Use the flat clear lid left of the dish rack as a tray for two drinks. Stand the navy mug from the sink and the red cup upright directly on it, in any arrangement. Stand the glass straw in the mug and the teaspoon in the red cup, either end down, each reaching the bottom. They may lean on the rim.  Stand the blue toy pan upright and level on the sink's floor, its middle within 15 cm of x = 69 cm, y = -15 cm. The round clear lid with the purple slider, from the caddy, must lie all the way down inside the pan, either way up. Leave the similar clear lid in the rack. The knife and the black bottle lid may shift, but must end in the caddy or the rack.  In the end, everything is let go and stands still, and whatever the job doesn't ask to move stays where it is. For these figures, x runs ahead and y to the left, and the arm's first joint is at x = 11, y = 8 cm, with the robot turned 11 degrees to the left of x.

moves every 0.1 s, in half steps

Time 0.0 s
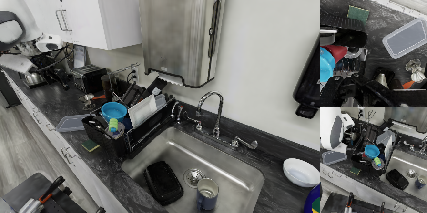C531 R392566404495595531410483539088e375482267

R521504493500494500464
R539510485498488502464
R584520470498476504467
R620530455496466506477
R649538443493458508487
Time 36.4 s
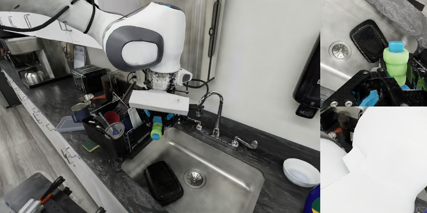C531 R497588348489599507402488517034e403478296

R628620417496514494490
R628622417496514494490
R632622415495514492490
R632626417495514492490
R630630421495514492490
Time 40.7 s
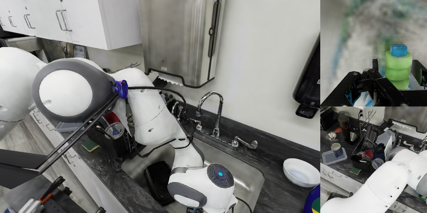C531 R534682318498600503407496537055e459530323

R494494500
R496494500
R498494500
R498494500
R498496500
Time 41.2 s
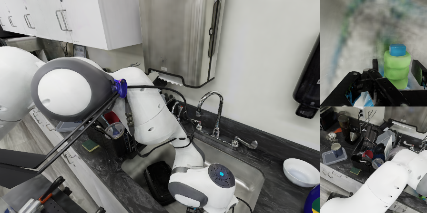C531 R534682318497600504407496537055e459530323

hold
R496500498
R496500498
R496500498
R496500498
R496500498
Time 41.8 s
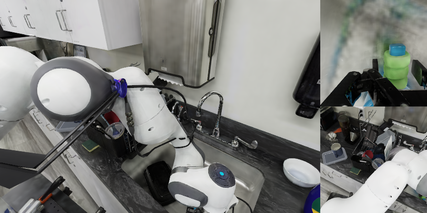C531 R534681318497600504407495537055e459530323

hold
hold
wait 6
R502484500
R502468500
R498426504500502498532
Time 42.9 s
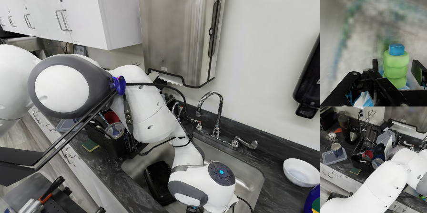C531 R534679317497600503407496537057e457527323

R489392509502502500532
R464362529504510500529
R438344548508516503520
R413340564510522503511
R398340573510526503500
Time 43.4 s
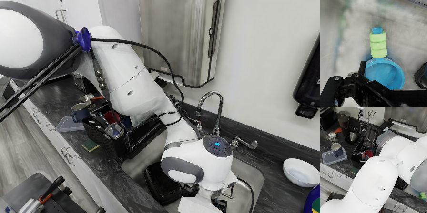C531 R531659322499600504410497543088e448512324

R390342574510528503500
R390344572510528503500
R391344570512528503500
R395344569512530503500
R399342569512530501500
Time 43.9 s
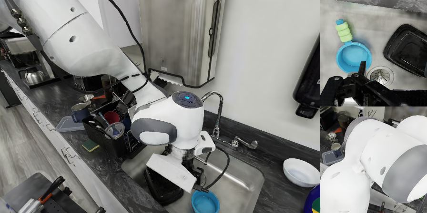C531 R512629338499600509420494560088e423489317

R401340569514530501500
R403340571514530499500
R403338571514530499500
R403344571514530499500
R402352573514530499500
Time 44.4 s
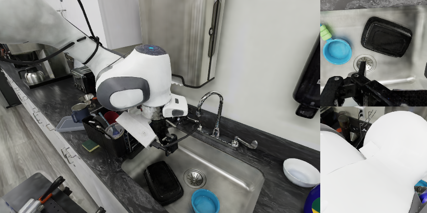C531 R494602352501599514433490573088e402478296

R396374581514532499500
R391392586514532499500
R381422594512532499500
R377442597510532499500
R375468599510532499500
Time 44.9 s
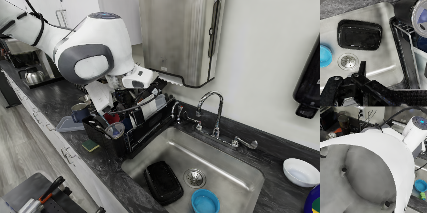C531 R471587370504598521449484584088e388477282

R379484599510532499500
R408526584508526497500
R433562569508520497500
R466580548506514498500
R489588535506508500500
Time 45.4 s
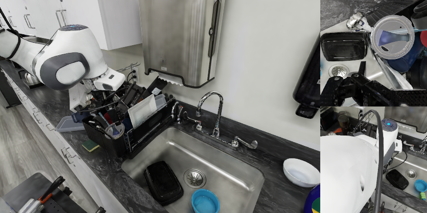C531 R452594381508597522459483589088e384478282

R504574530506506500500
R512558529504504500500
R514542529
R514528527
R516516527
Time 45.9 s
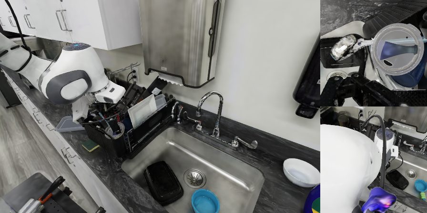C531 R451604382508597522460483590088e388477288

R516508525
R516502523
R516498523
R516498523
R515500521
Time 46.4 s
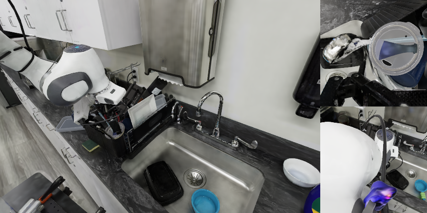C531 R452605383508597524461481590088e389477290

R513500517
R509500511
R506500506
hold
hold
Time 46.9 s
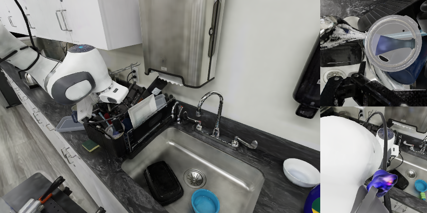C531 R453605385508597524460481590088e391477293

R500498496
R498498496
R498498496
R498498496
R498498496
R498498496
R498498496
R498498496
R498498496
R498498496
R498498496
R498498496
R498498498
R496498498
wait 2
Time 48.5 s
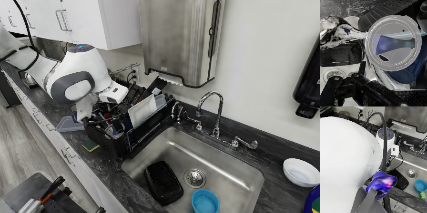C531 R453605385508597524460481590088e390477292

hold
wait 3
R502512502
R504522504
R504532506
R507542511498500500500
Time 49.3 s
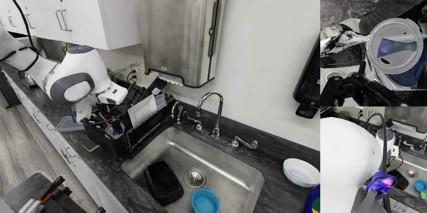C531 R452606384508597524460481590088e391477293

R509544515
R509544519498502498500
R509534519
R507524519
R507516519
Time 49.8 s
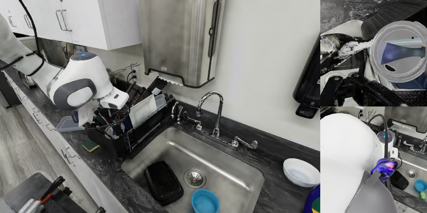C531 R453611384508597522460483590088e393477297

R507510519
R507510519
R507510519
R507510517
R505510514
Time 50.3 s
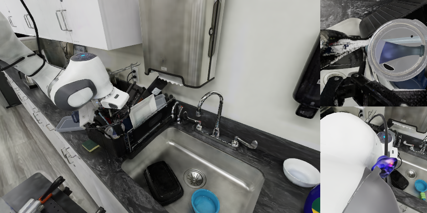C531 R453611386509597523460482590088e393477298

R503508510
R502504504
hold
R502494498
R500494498
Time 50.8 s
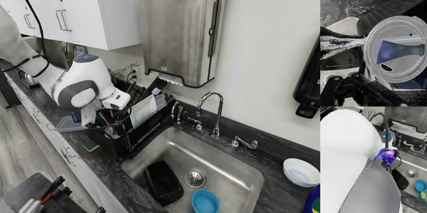C531 R454613387509597522461483590088e395477301

R498494496
R498494496
R496494496
R496494496
R496494498
R496496496
R496498496
R496500494
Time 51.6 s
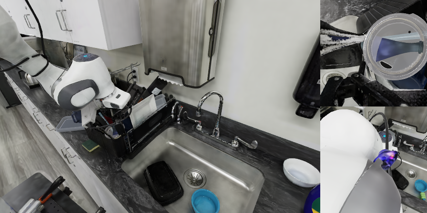C531 R454612387509597523461482590088e395477300

R494502494
R494502494
R496502496
hold
hold
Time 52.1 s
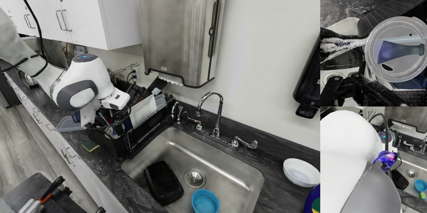C531 R453612387509597523461482590088e394477300

hold
hold
R500498500500498500460
R500498500500498500460
R500498500500498500460
R502500498498498500460
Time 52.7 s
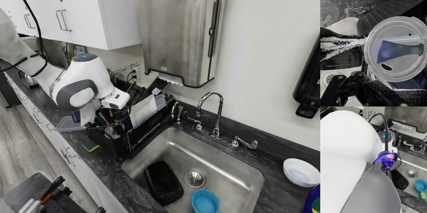C531 R453612387509597523461482590082e394477299

R502500498498498500460
R502500498498498500460
R500482498
R496462498
R496432500
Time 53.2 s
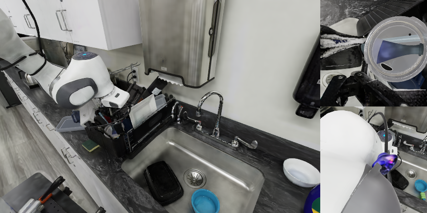C531 R453610387508597522460482590082e393477297

R500406500
R508366503
R512336505
R531336492500506494490
R550348480501506492490
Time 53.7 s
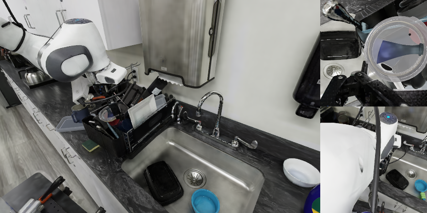C531 R453586387506597523459481589082e385477283

R588402446499506490490
R620452422497504490490
R645496404495502490490
R656520399493500489490
R657540407493498487490
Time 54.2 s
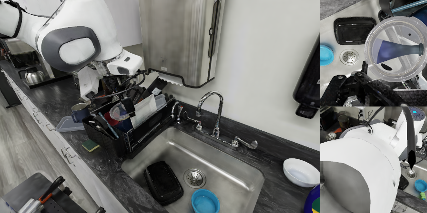C531 R472577370510597524460482590082e383478278

R656556421493498485490
R653584437491498485490
R652606447491498485490
R648630457491498485490
R645646466491498485490
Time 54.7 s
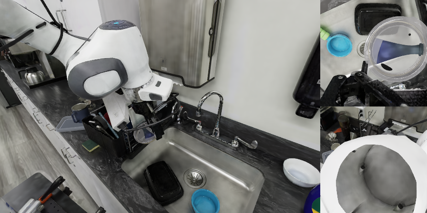C531 R494592355515596522457486589082e394478287

R643656470491498485490
R644662472489498483490
R646666472489498483490
R649668469487498483490
R649672463487498483490
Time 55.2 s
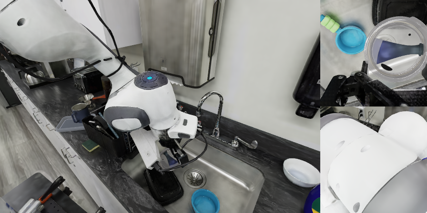C531 R511616349520596522455489589082e413482309

R647676461487498485490
R643678460489498485490
R641678462491498487490
R632676475493500487490
R621676489495502490490
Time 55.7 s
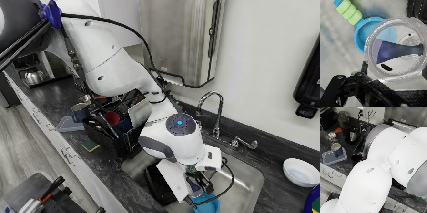C531 R534645341525595517452496588082e440502321

R600656507497502492490
R581636518499504492490
R563606521499504492490
R551584520499504492490
R539564513498504494490
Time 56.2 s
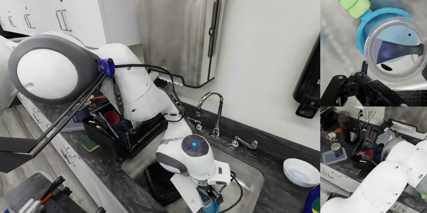C531 R544664343526595517451498587082e453519323

R531552508500504494490
R524540504500506494490
R516532499500506496490
R512526497498506496490
R510524497498504496490
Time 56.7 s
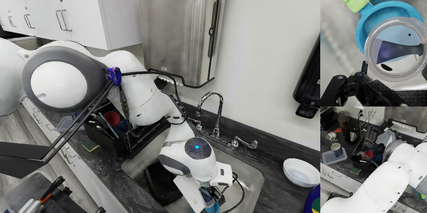C531 R547666344526595517451497587082e455523324

R508524497498504496490
R506526496498504496490
R506524496
R504518498
R504510500
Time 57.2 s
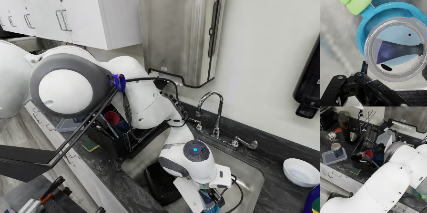C531 R547670344528595516453499588082e457526324

R504500500
R502496502
R500494500
R498494500
R496496500
R496496500
R496496500
R496496500
R496496500
R496496500
R496496500
R496496500
R496496500
R496496500
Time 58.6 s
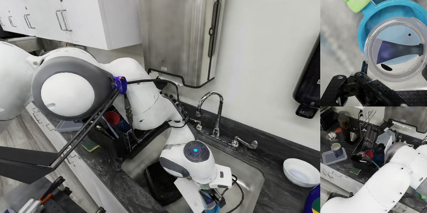C531 R548670344529594516453499588082e457526324

R494498500
R494498500
R494500500
R496500500
hold
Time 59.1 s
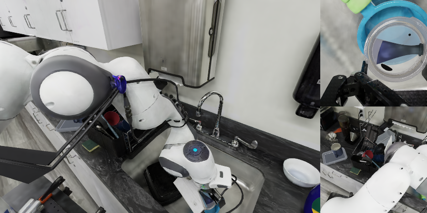C531 R548670344529594516453499588082e457526324

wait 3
R502516502500500504490
R504532502502500506490
R506542502502500506490
R510552499
R514556497
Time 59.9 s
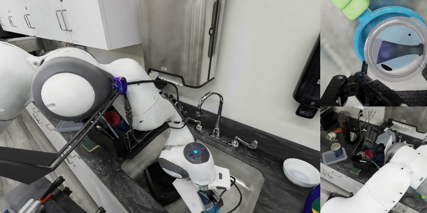C531 R546672344526595517453497588082e457527324

R518556499
R520544501
R522534504
R524524504
R522522504
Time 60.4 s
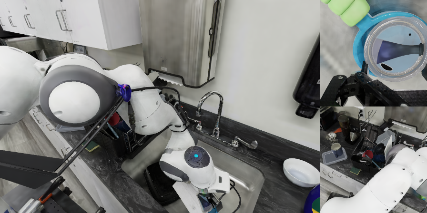C531 R546676344525595517453497588082e459530324

R520522503
R520522501
R518520501
R514518499
R508512501
